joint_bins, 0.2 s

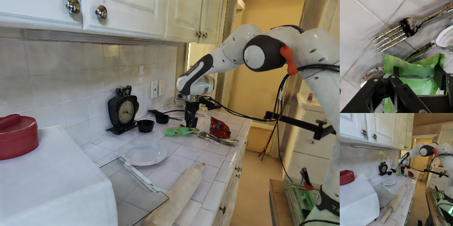R joints -16 40 -26 -93 22 129 -83, 549 -420 19, 1 0 -100, -55 84 -1, 52. Camera 325 624 455, 30 -90 -31, -94 -33 6

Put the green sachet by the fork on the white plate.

129 124 126 128 126 125 129 102
